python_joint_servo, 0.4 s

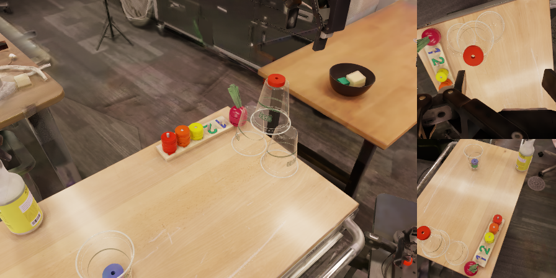R joints 40 -21 -54 -117 -17 104 -55, 466 -182 333, 2 0 -100, -75 67 -2, 86. Camera 378 400 620, 31 -65 -69, -90 -43 0
arm.servo_j([0.701, -0.365, -0.940, -2.035, -0.292, 1.807, -0.967])
arm.gripper.move(0.086)

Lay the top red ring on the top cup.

arm.servo_j([0.702, -0.368, -0.931, -2.033, -0.295, 1.781, -0.941])
